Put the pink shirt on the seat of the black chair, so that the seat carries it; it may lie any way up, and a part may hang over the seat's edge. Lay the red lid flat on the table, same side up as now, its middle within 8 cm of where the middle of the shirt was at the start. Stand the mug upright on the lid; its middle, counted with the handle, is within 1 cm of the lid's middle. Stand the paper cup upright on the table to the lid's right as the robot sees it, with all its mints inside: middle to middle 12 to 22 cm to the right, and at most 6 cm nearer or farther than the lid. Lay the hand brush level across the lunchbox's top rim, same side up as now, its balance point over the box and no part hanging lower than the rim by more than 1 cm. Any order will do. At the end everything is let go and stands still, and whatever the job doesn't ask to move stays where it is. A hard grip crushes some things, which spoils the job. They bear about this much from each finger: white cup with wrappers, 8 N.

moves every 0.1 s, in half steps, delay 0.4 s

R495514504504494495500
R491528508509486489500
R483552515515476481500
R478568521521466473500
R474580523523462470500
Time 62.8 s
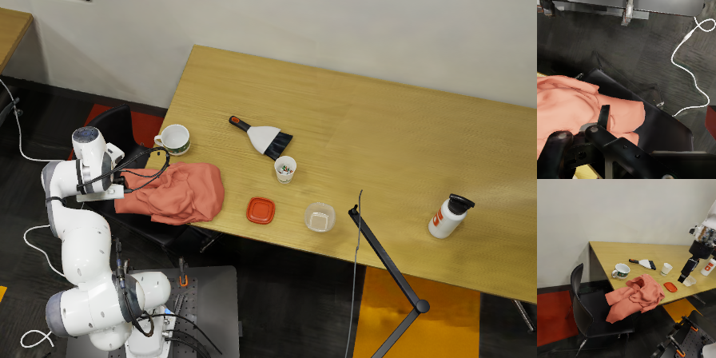C563 R367880425490599490402489485087e400791318

R473584525523460470500
R475582526523460470500
R475582526525460468500
R474580528525460468500
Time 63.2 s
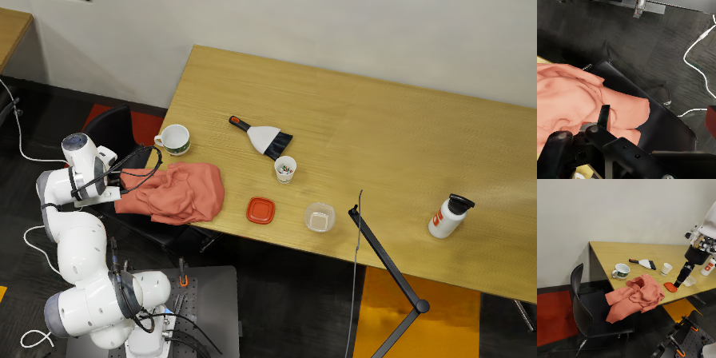C563 R364886426500600496403499475087e399790319

R471580528525462468500
R471580528523464470500
R474580530523464470500
R473582532522464472500
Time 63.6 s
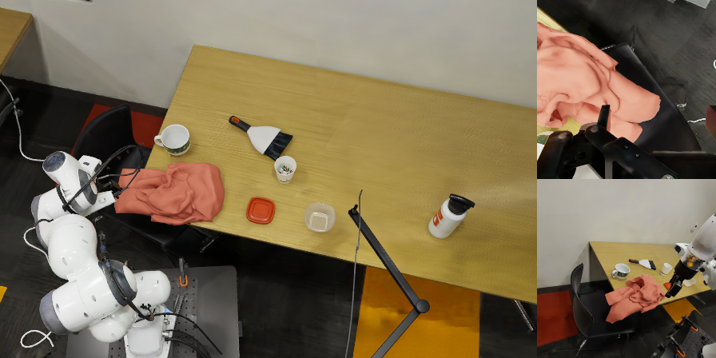C563 R361899430515598509412518456087e395789323

R473584532524464473500
R468584531522466474500
R465586529521466476500
R461586528518466476500
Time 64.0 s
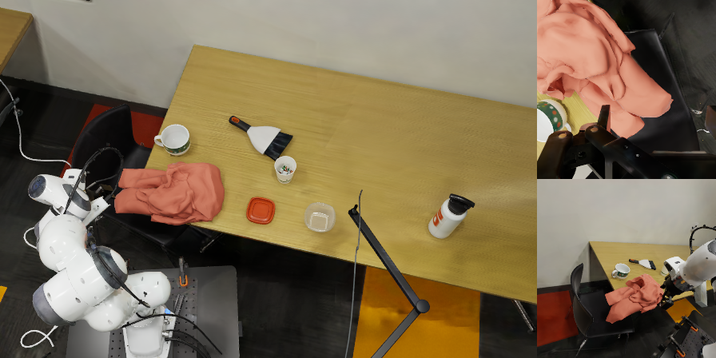C563 R357910433529592526427538443087e390788331

R454584533517466478500
R453584537518466476500
R452584542521468476500
R456592544520470478500
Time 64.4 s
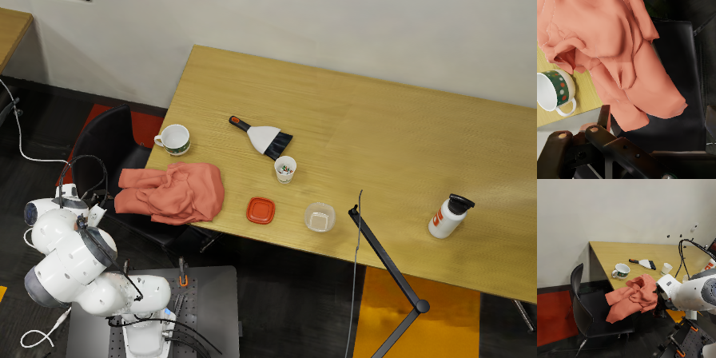C563 R355922436537582544448557437087e383787343

R457600545519470479500
R462584536514478485500
R473588538513482487500
R481588544514482485500
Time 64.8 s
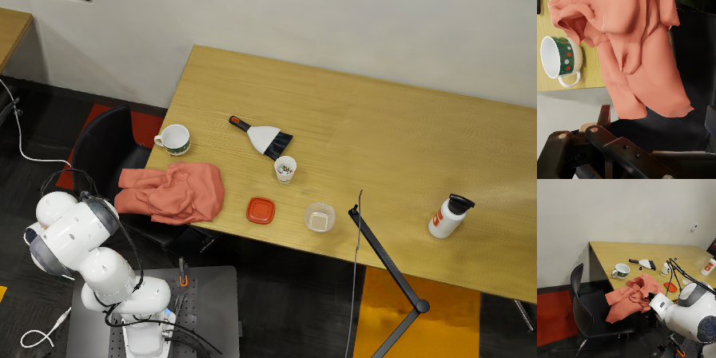C563 R352931439538572558468569435087e382789361

R488580544514482485500
R492582542513484487500
R496578540511486489500
R496568540513490490500
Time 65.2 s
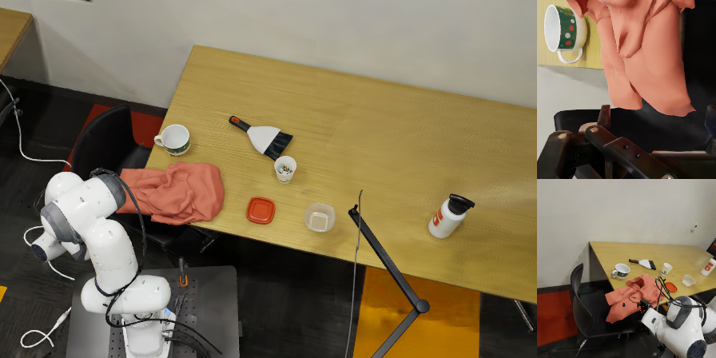C563 R348944444535562570487577438087e380799386

R497558536512492491500
R495540529509494495500
R495532526508494496500
R495522526510494497500
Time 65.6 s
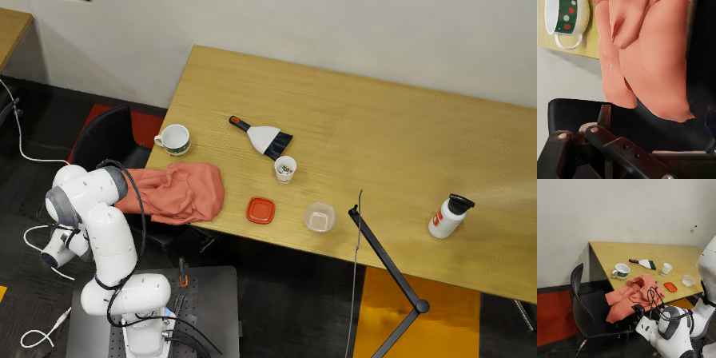C563 R348955448533557576498580440087e377810398

R498518526510496497500
R497518523510496497500
R498518522510496497500
R498518522508496499500
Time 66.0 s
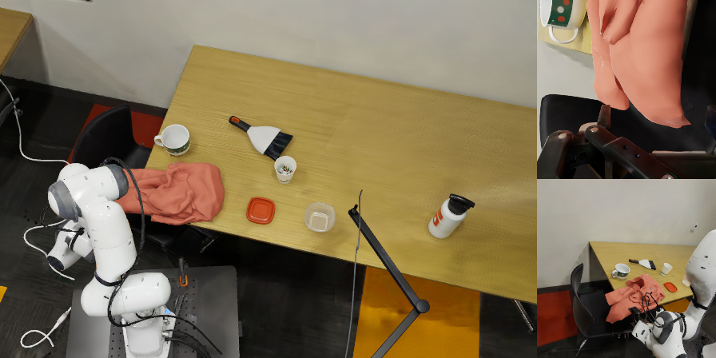C563 R348962451532554578503581442087e374817405

R498518522508496499500
R497512520508498499500
R496506518508498499500
R496502515507498501500
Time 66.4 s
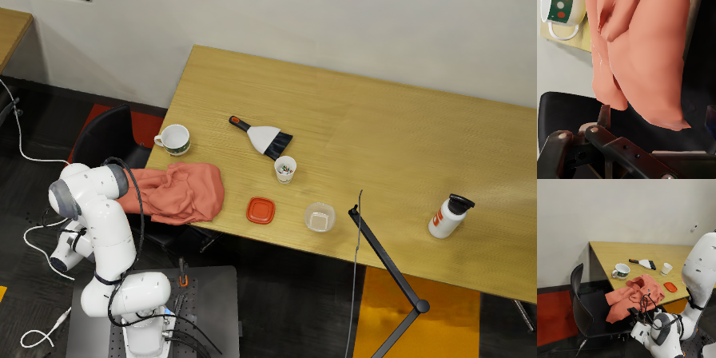C563 R349965452531553579506582443087e373820407

R495498514507498501500
R496498515507500501500
R497496513507500501500
R497498510506500502500
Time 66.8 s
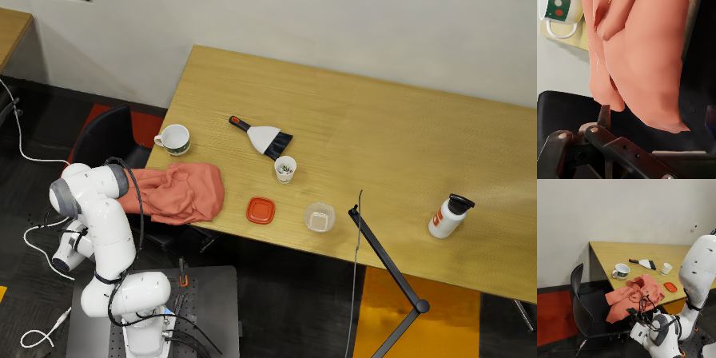C563 R349967453531552580507582444087e373822408

R498500506
hold
hold
hold
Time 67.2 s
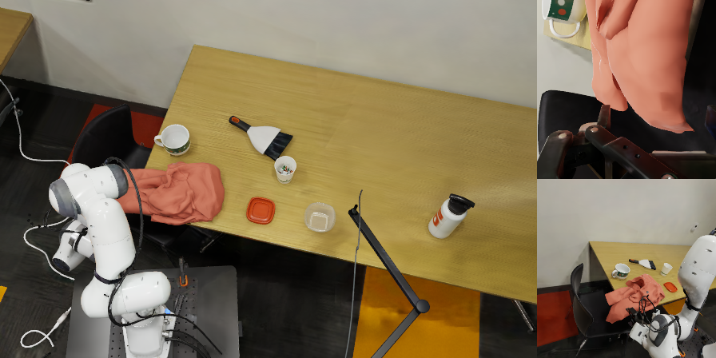C563 R349967454531551580507583445087e372823408

hold
hold
R506512522502500497500
R510524546505500496500
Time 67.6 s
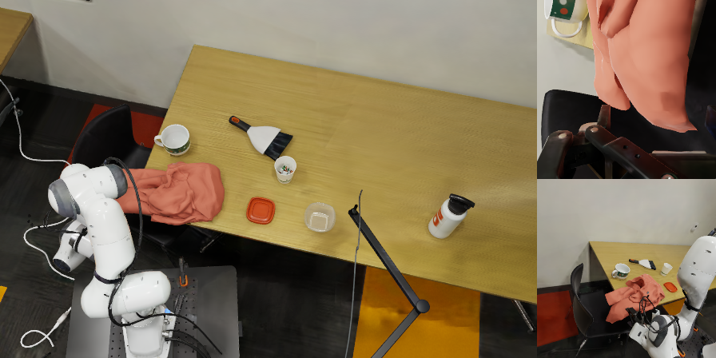C563 R349967455530550581506584446087e372823408

R516532561508500496500
R519538560506500495500
R512532543
R509526535502500497500
R505520529
R505514526504500498500
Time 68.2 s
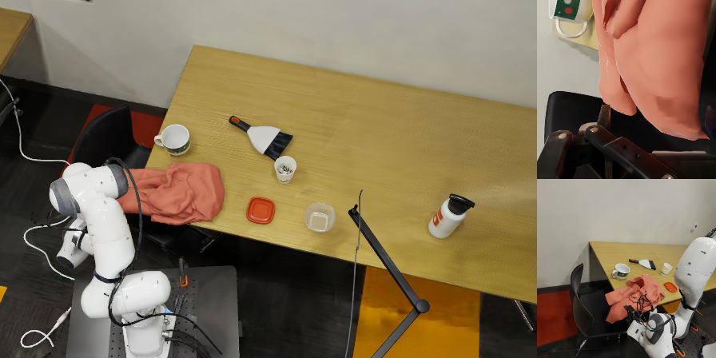C563 R350969461531546583508586449087e371826410

R506512525
R502510517
R502506514
R502502514501500498500
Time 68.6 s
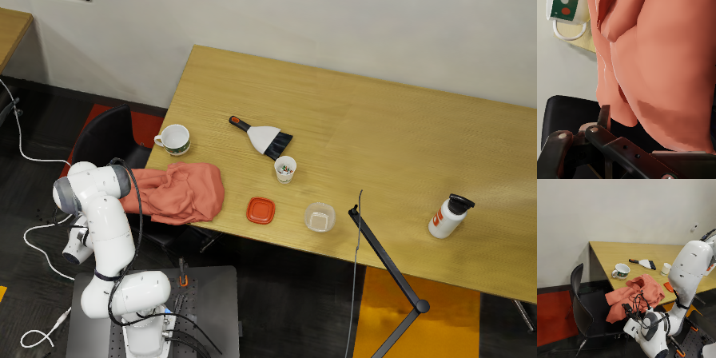C563 R353973467531545584508587451087e372831413

R503498515
R504496518502498497500
R503498515
R503498510
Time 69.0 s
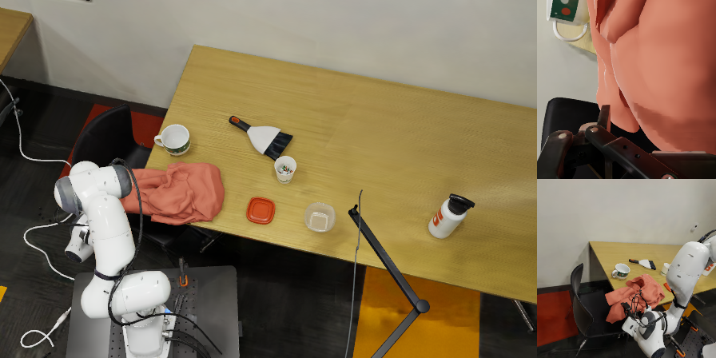C563 R353974470532543584508587452087e372832414

R502500504
R500500503500500497460
R499500502500500497460
R499500502498500499460
